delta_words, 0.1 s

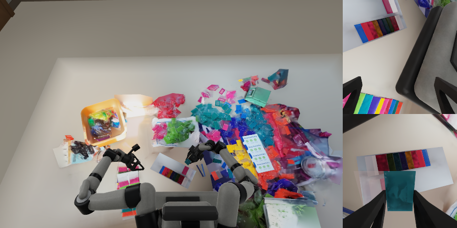R 97 1287 476, -56 75 -35, -74 -25 63, 33. L -214 1236 427, 74 65 -17, 41 -65 -64, 89. Camera 1465, -1 83 55, 100 2 0

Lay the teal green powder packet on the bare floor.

R left 26 up 15 near 3 tipnear 3 cw 2 tipleft 4 close 5 L right 9 down 4 near 1 tipnear 3 ccw 4 tipright 4
